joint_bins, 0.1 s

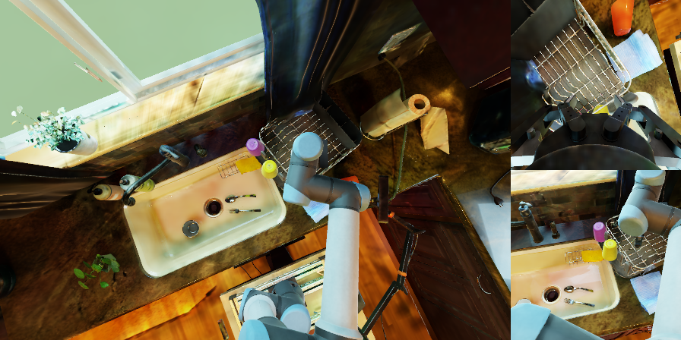R joints -216 -77 94 -111 -95 -284, 539 -257 198, 1 -12 -99, -92 38 -5, 78. Camera 462 -41 1032, 13 -5 -99, -40 -92 0

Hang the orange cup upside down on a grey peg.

120 126 136 120 125 116 235
